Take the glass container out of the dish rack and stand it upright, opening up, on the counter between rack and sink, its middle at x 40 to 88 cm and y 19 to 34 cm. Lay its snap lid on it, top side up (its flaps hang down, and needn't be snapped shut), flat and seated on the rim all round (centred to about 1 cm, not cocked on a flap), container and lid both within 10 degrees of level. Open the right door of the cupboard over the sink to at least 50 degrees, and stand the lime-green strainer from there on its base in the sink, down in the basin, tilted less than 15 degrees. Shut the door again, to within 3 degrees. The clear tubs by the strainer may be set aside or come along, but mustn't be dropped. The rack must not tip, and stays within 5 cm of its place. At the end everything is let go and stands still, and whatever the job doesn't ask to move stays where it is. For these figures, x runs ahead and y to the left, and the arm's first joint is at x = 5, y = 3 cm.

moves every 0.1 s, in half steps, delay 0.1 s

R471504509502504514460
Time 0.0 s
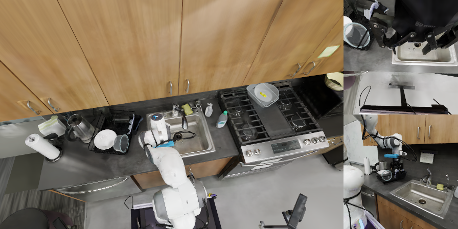C557 R480806372504599486402501480089e506696273

R443508516502510530460
R418510524503512541460
R411514527504512549462
R408514530504514549471
R409514531505514550480
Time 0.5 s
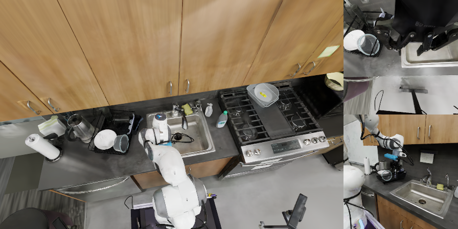C557 R466807375480597488403478488049e506696275

R409514531505514550490
R411514530505514550500
R411514530506514547500
R412514532506514547500
R412514532506514547500
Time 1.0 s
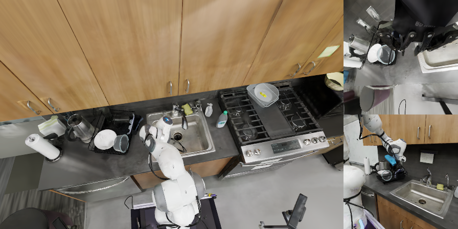C557 R448809380449586494414448497038e504697281

R413514533506514547500
R414514535507514546500
R413514536507514546500
R413512539508516548500
R411512543508516548500
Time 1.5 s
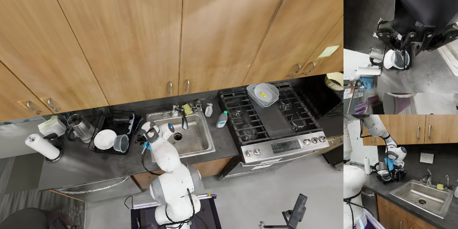C557 R429811385422563503438422504038e501699291

R415510542507514543500
R420508538505510540500
R430504535505508535500
R451500528505504525500
R458498525505504522500
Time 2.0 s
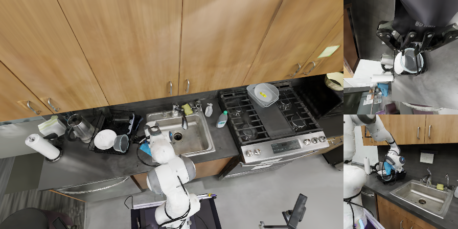C557 R417814389411545511456411506038e497702299

R463494521504504520500
R463492518505504519500
R467494517504502517500
R469496516504502515500
R472496516504502515500
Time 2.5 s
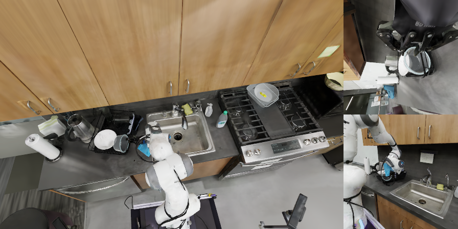C557 R413814390408537513463407506038e495703303

R472496516504502515500
R473496515504502515500
R479496512502502512500
R485496510502500509500
R489494509502500506500
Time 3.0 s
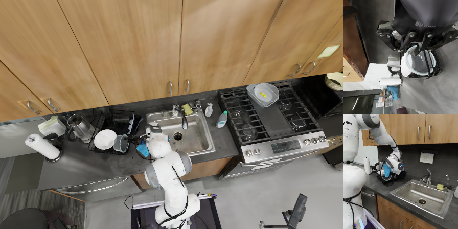C557 R409814391406532515468405506038e494705305

R492492509
R492492509
R492492509
R494494508
R497498505
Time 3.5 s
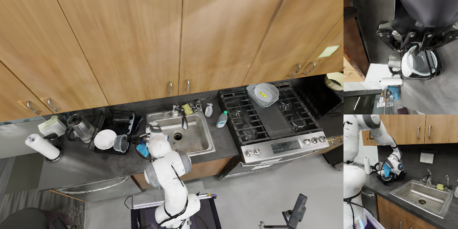C557 R408814392406531515470405505038e494705306

hold
hold
hold
hold
hold
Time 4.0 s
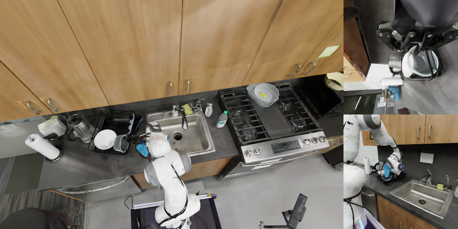C557 R408814393406530515471405505038e493706307

hold
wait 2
R478506502
R457516505
R460516505
R454524507
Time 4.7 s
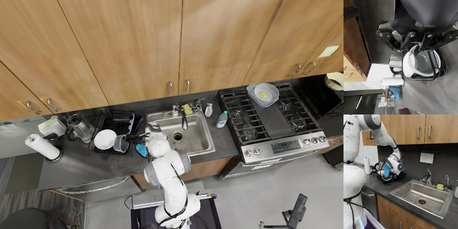C557 R405813393405528515472404505038e493706308

R455528512
R455528512
R465526511499502493500
R469524510501502492500
R474522509501502492500
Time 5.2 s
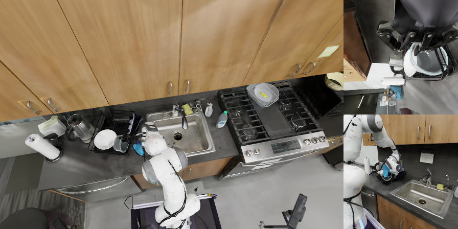C557 R397816394405527514473404505038e490709312

R475520508501502492500
R477520506499502493500
R477520506501502494500
R478520508501502494500
R478522508501502492500
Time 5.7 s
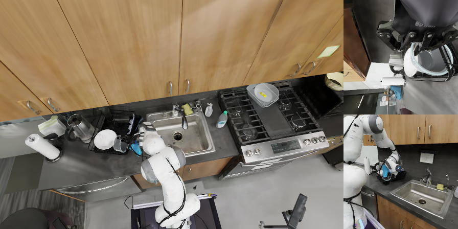C557 R394817394405527514474404505038e488710313

R484520506501502492500
R488516505501502492500
R493514504501502492500
R497512503501502492500
R497512503499502493500
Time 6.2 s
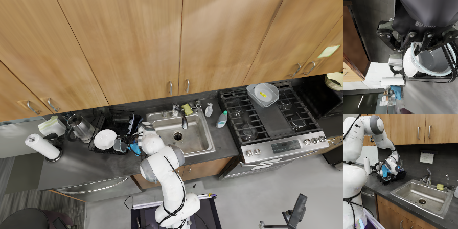C557 R392818395405527514473404505038e487711314

R496512501499502493500
R496510501501502494500
R497506500
hold
R503502503
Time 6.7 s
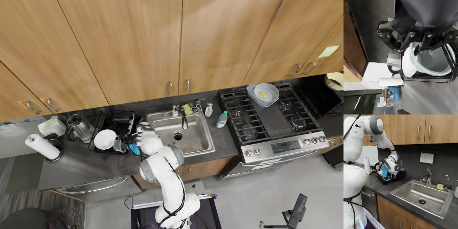C557 R391820394406530515470405505038e486711314

R505500503
R505500503
hold
hold
hold
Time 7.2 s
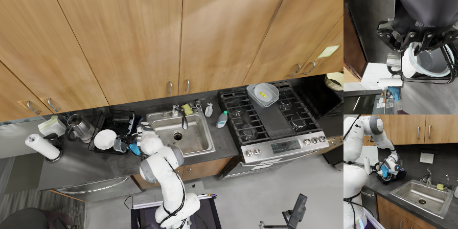C557 R392820395406531515470405505038e486711314

hold
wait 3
R499498498498500501462
R499498498498500501462
R499498498498500501465
R499498498498500501474
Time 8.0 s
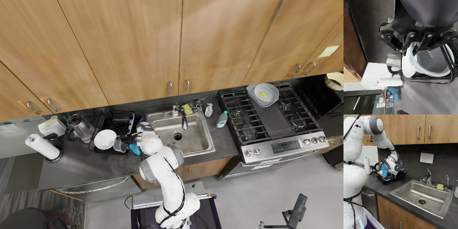C557 R392820395406530515470405505017e486711314

R499498498498500501483
R499496498500500500488
R502496499500500500488
R502496499500500500488
R502496499
R502496499
R502496499
R502496499
R502496499
R502496499
R502496499
R502496499
R502496499
R502496499
R502496499
R502496499
R502496499
R502496499
R502496499
R502496499
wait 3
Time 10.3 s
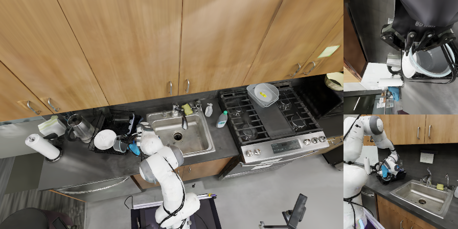C557 R392819395406530515470405505013e486711313

hold
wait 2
R500454497
R502406496
R502362493
R505336491
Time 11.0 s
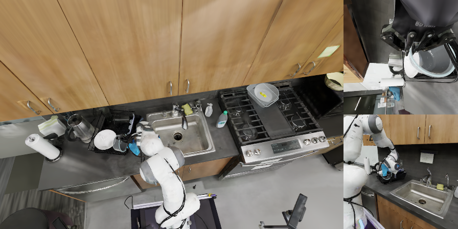C557 R392811395405529515471404506012e488708309

R515356474508490485490
R522388458514480476490
R529442450519474466490
R532484450522470464490
R531512453523470462490
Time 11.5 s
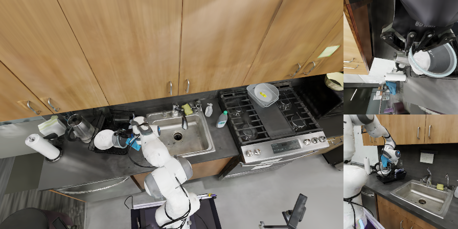C557 R398791387410543505456410492012e495700294

R529526457523468462490
R528526461523468462490
R526522463523468462490
R526518463526468463490
R525516464526468463490
